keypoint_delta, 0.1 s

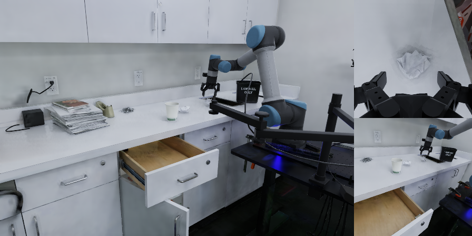R 247 378 1792, -8 99 11, 96 5 28, 85. Camera 457, 0 30 95, 100 -1 0

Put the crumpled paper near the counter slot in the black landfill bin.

R498504506497498521504502479
